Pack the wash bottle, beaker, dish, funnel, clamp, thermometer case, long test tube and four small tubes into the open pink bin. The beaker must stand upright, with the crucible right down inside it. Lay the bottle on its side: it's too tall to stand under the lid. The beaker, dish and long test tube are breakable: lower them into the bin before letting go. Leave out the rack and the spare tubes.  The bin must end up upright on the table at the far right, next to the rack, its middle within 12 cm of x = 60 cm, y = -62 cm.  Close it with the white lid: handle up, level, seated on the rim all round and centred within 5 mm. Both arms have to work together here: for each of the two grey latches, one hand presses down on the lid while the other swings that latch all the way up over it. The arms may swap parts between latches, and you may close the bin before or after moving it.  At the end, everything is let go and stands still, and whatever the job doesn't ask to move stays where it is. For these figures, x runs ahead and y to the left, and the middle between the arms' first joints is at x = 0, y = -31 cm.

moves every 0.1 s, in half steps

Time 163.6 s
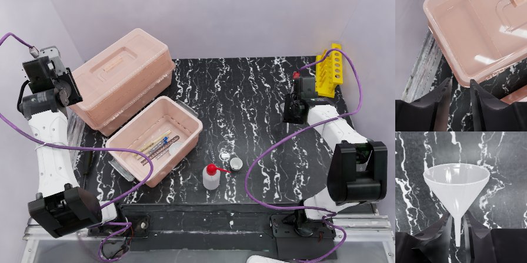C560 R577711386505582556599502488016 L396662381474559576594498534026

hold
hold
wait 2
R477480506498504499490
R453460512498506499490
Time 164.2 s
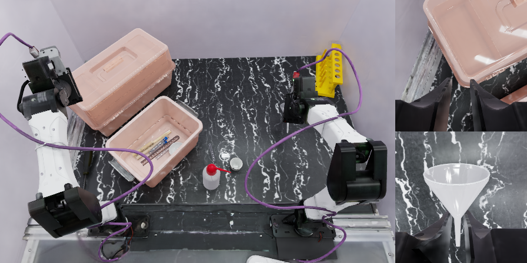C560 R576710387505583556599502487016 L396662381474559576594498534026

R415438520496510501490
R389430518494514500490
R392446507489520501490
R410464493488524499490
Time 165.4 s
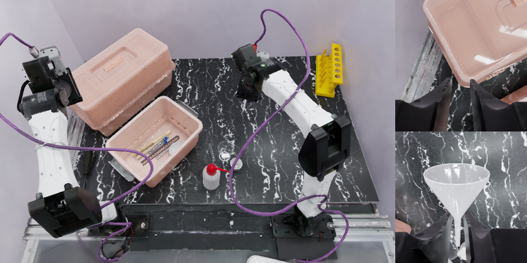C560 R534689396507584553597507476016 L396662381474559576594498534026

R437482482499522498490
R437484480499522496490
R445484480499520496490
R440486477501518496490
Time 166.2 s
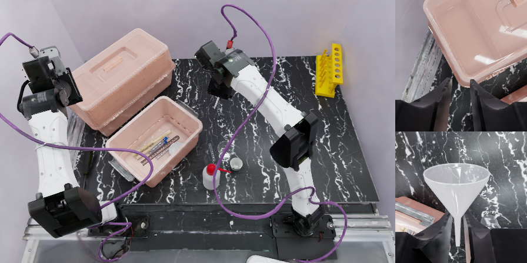C560 R512683394508583555593513466016 L396662381474559576594498534026

R462490473505516495490
R457492463507514498490
R457490454506514500490
R461486462508514500490
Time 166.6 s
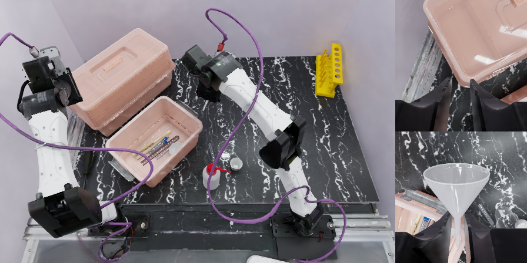C560 R502680389507582557591517463016 L396662381474559576594498534026

R451484453512514503490
R452488441512514503490
R452488434513514506490
R468488451512512503490
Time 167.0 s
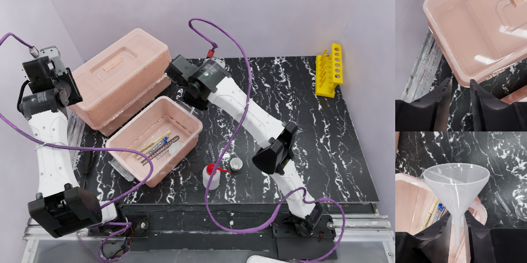C560 R492679381504580559590523462016 L396662381474559576594498534026

R471492450511512505490
R468490451514512508490
R467490449514512508490
R452498455516512511490
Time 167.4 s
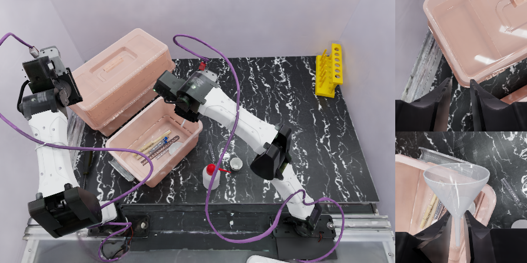C560 R485683374505580560588525460016 L396662381474559576594498534026

R444504463517514513490
R444524476518518511490
R464528488513516504490
R469558499511516499490
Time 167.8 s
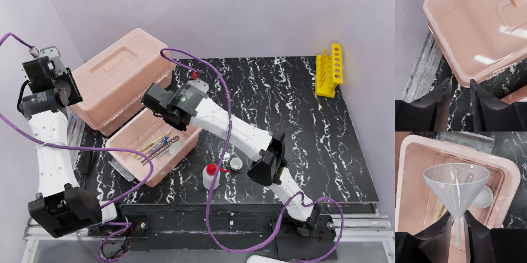C560 R477684369501577563584533458016 L396662381474559576594498534026

R473578507510516494490
R470590512510516494490
R475570507510514494490
R473572507510512494490
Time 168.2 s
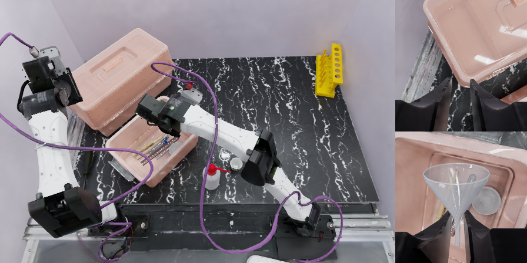C560 R472695371505577563582533453016 L396662381474559576594498534026

R477574506510512493490
R481566507510512493490
R481580507511512491490
R481584507510512488490
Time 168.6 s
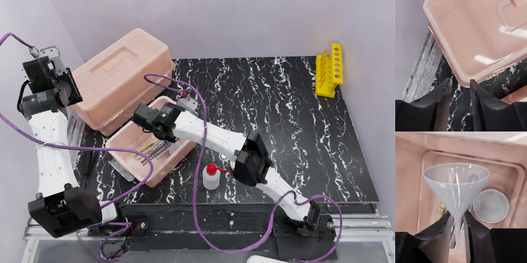C560 R469707372510577563581531450016 L396662381474559576594498534026

R483564508511510491490
R483556508512510493490
R488546505512510493490
R488536505512510493490
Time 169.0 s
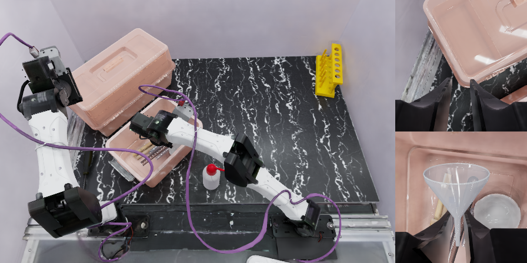C560 R466718374513576563579530447016 L396662381474559576594498534026

R491526504512508493490
R499526498510506493490
R513524491507504490490
R513520491507502490490
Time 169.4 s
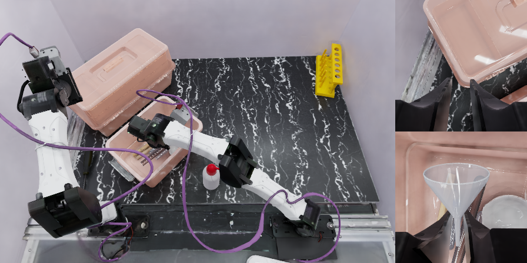C560 R464723375515576563578530445016 L396662381474559576594498534026

R510512493509502490490
R505504495510502494490
R505504495510502494490
R508512494510502494490
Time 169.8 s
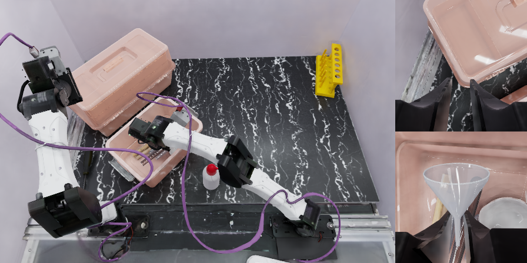C560 R464726375516576563578530445016 L396662381474559576594498534026

R508512494509500492490
R508506494510500494490
R509504492506500493490
R512504489504500493490
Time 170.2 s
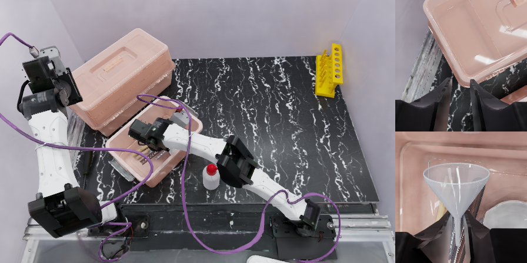C560 R463726376514574566577533446016 L396662381474559576594498534026

R515504485503500490490
R515504483501500490490
R515504483501500490490
R515504483501500490490
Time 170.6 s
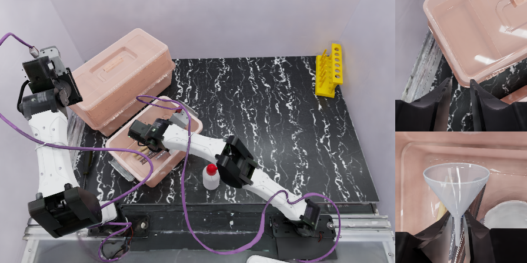C560 R463726376515572567577534446015 L396662381474559576594498534026

R515504483498500491490
R514504487496500493490
R511504491495500495490
R508504494
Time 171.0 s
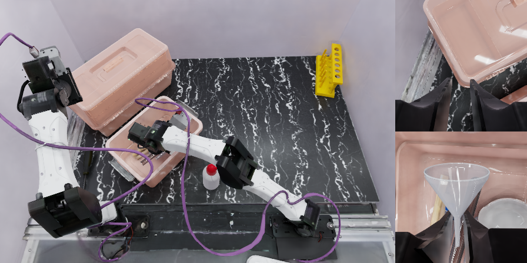C560 R464726374517572567578532446015 L396662381474559576594498534026

R505504495
hold
R493500504
R490496507503500505490
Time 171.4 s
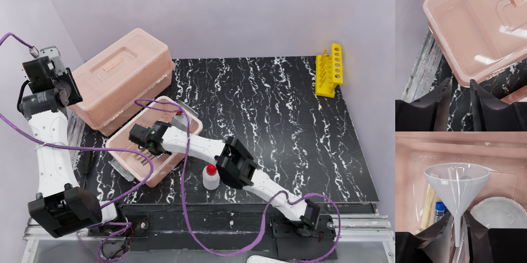C560 R466728373519573565579528446015 L396662381474559576594498534026

R489494509505500505490
R489494509505500505490
R489494509505500505490
R491494508503500505490
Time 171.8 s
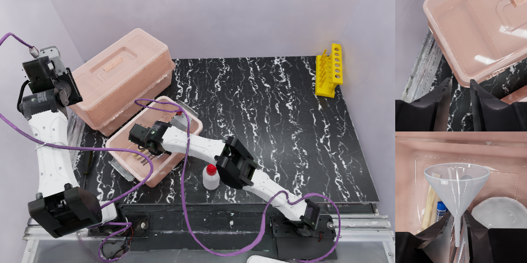C560 R465727373518573566579529446015 L396662381474559576594498534026

R494494507
R496494505
R497496503
R498496501
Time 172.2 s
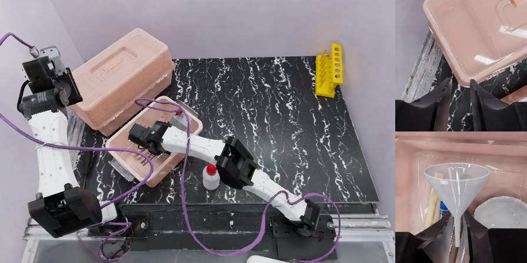C560 R465727373518573566579530446015 L396662381474559576594498534026

R499496502
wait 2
R498496499502500501514
R498496499502500501509
R498496501502500501508
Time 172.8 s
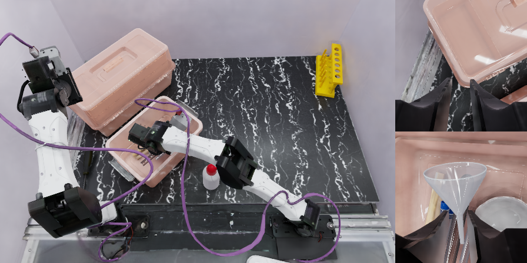C560 R465727373517573566579530446024 L396662381474559576594498534026

R501496502
hold
hold
R502470499501498502500
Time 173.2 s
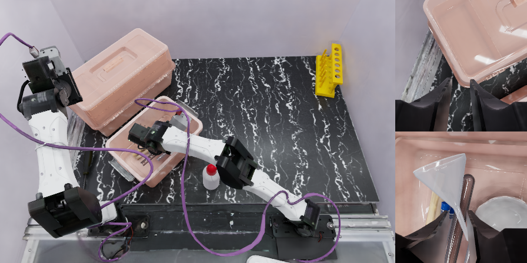C560 R464727374517573566579530446024 L396662381474559576594498534026

R505442495501496504500
R516416502502492507500
R526394510502492509500
R535384514502490509500
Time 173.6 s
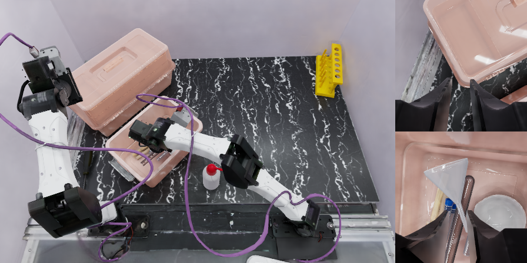C560 R466718373514572568580532450024 L396662381474559576594498534026

R526412518502494509500
R536432521498492506500
R540444520495492503500
R545440517493488502500
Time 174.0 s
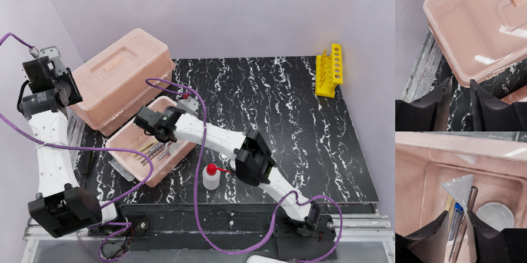C560 R471707376510571569581534452024 L396662381474559576594498534026

R535436516496490505500
R541428516496490505500 L518498501498500499500
R544428515497488503500 L537494500496502499500
R552430515496488501500 L554490501492502498500
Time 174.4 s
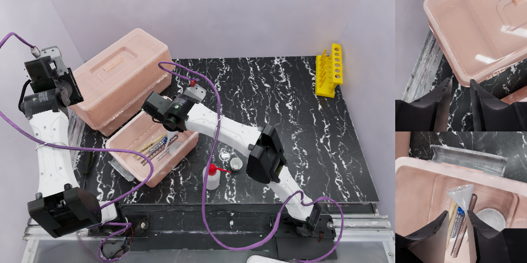C560 R476695380506571570582536456023 L398662381473560575594499534026

R547446511494490500500 L550488500493500496500
R554448513494490498500 L557490497491498493500
R563452514493488494500 L564506495486496492500
R573452514492486491500 L578516495482496491500
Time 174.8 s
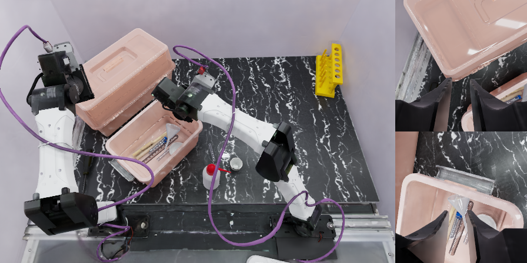C560 R484687383504571570584536459023 L408660381477562575595498531026

R564460510491488493500 L568516496483496493500
R570464511490488491500 L563516491483492493500
R573472513491486487500 L563518489483492493500
R582476517490484485500 L574520490483492493500
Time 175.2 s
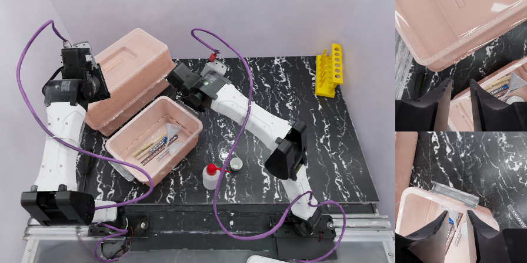C560 R493680387504572570587532461023 L420662381480568571595497530026

R571482514491486487500 L563518491485494494500
R573480514493486490500 L559520490485492496500
R573482514491484487500 L560520488485490496500
R581484517491484487500 L572520489485492496500
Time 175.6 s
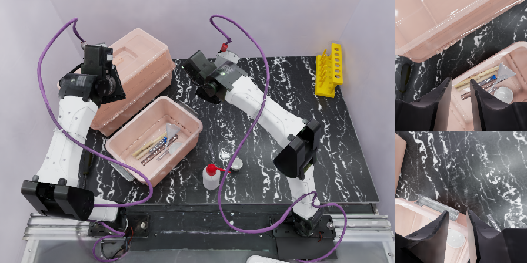C560 R505677392507573568590525465023 L431664381482573566595497529026

R566486517494486490500 L563518489487494496500
R570488516494486490500 L560520488487492496500
R568490515496484491500 L560522486486490498500
R577488522498482491500 L570522487486492498500
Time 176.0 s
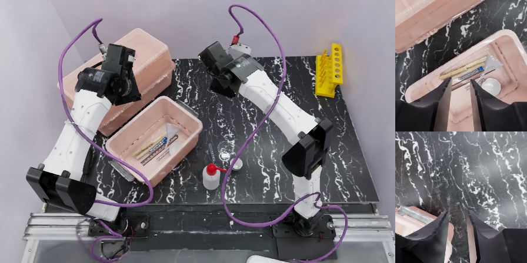C560 R517675395509574567593517468023 L442667380485577562596496529026

R563488520500484494500 L560520488488494499500
R565486521503484497500 L556522485488492499500
R563488520505482497500 L557522483488490499500
R573494521504480495500 L569522482486492498500
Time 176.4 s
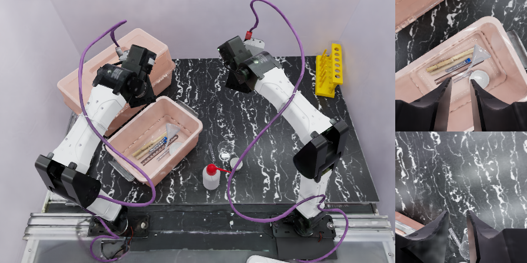C560 R529674397511574567595512472023 L453670379487580559595495529026

R558490523505484497500 L561522484487494501500
R558490523507482498500 L557524483487494501507
R557498520509480498500 L555524480487492501507
R572504518509478496500 L568524480487492501505
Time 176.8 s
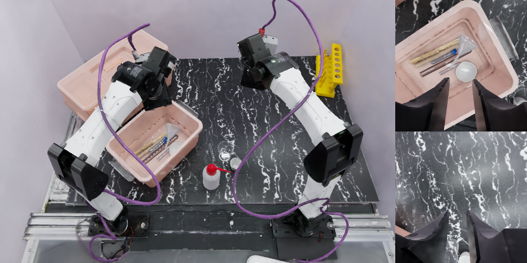C560 R541675399511573568597507477023 L464673378489583554595494529032

R559496519511482499500 L557522481489494501500
R556490522513480499500 L556526478489494503508
R554494522515478500500 L553526475489492503508
R569504520513478499500 L565526477489494503506
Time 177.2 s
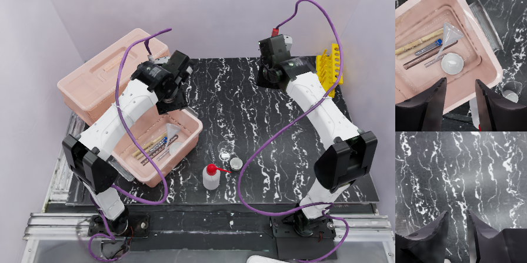C560 R554676401510571570598504482023 L475677376491586551595493529039

R558502516513482499500 L554524480489494503500
R555498518516480501500 L555528476488494505509
R551500517519476499500 L553530474489494503509
R565508514519474499500 L565530471487494502506
